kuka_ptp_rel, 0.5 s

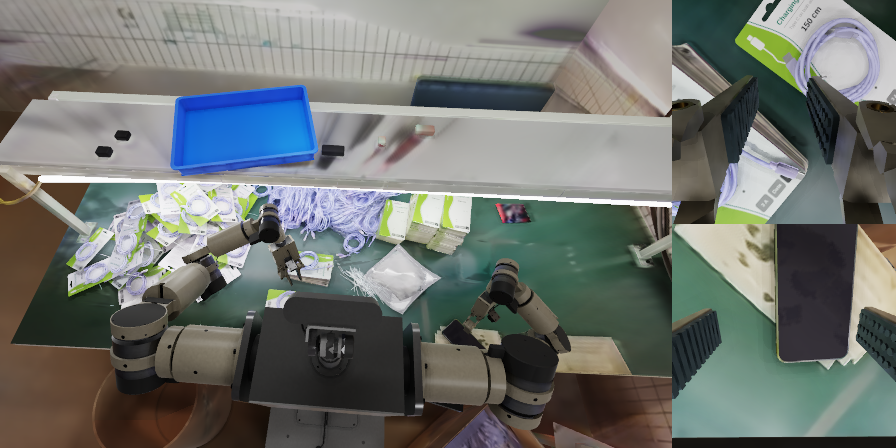R joints 137 -53 49 116 81 -128 22, 207 -474 79, -26 -3 -97, -68 72 16, 76. L joints -134 -93 152 -87 -61 103 70, 321 149 78, -31 -21 -93, -58 82 1, 30. Camera -107 -5 1242, 50 2 -87, 7 -100 2

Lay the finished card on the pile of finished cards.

L: PTP_REL {A1 1.97, A2 -6.82, A3 -2.42, A4 13.76, A5 -0.77, A6 4.13, A7 23.19}
L: GRIP(30.5)
